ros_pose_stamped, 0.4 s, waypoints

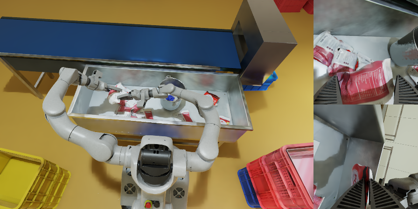R 480 309 253, -4 96 -28, -23 27 94, 8. L 552 358 240, 33 -52 -79, -22 -85 47, 118. Camera -193 -10 1285, 53 3 -85, 8 -100 1
right_pose: {position: {x: 0.4796, y: 0.3094, z: 0.2527}, orientation: {x: -0.105, y: 0.794, z: 0.596, w: 0.056}}
right_gripper: {position: 0.0078}
left_pose: {position: {x: 0.5524, y: 0.3578, z: 0.2398}, orientation: {x: 0.943, y: -0.062, z: 0.190, w: 0.264}}
left_gripper: {position: 0.1184}

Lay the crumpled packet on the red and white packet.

right_pose: {position: {x: 0.4796, y: 0.3096, z: 0.2532}, orientation: {x: -0.105, y: 0.793, z: 0.597, w: 0.057}}
right_gripper: {position: 0.0000}
left_pose: {position: {x: 0.5484, y: 0.3637, z: 0.2475}, orientation: {x: 0.944, y: -0.063, z: 0.190, w: 0.264}}
left_gripper: {position: 0.1200}
